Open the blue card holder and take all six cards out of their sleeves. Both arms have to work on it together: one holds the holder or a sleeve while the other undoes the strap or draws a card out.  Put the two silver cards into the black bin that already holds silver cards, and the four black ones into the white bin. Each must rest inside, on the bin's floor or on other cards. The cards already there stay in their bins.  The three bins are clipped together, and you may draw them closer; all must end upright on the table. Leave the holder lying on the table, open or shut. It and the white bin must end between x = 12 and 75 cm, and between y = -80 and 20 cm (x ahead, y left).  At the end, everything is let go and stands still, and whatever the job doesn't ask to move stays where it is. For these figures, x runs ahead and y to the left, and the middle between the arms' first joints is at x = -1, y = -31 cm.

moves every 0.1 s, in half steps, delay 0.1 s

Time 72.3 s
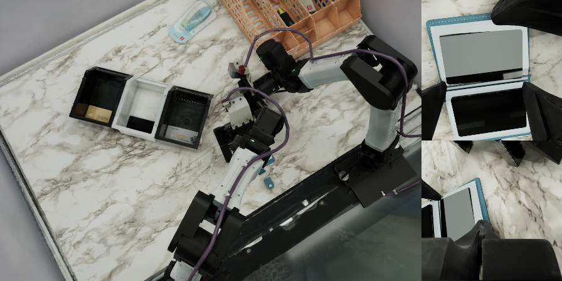C575 R517760333418536455476550583000 L520760318485584551591492540087

R506516498498502492500 L500502510
R506516498498502492500 L503502512
R506516498498502492500 L504500510
R506516498498502492500 L506500510
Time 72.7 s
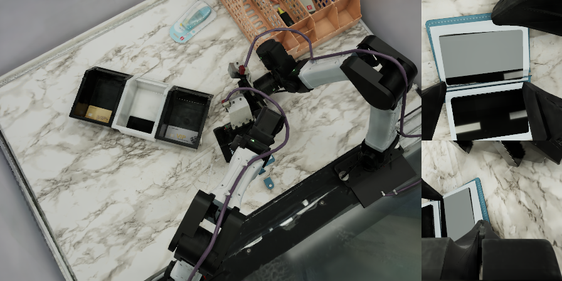C575 R517760333418536455476550583000 L520761318485585551591492540087

R506516498500502492500 L506500510
R506516498498502492500 L506500510
R506516498498502492500 L504500510
R506516498498502492500 L504500510
R506516498500502492500 L506500508
R506516498498502492500 L506500508
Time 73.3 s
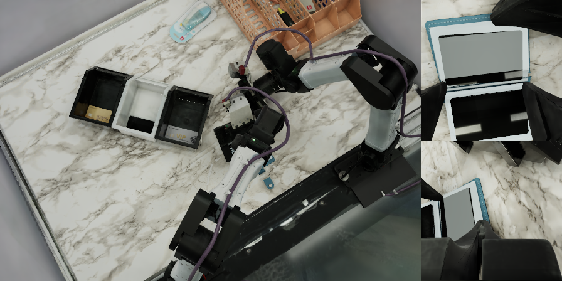C575 R517760333418536455476550583000 L520761318484585550591493540087

R506516498498502492500 L506498508
R506516498498502492500 L506498508
R506516498498502492500 L506498506
R506516498498502492500 L506498506
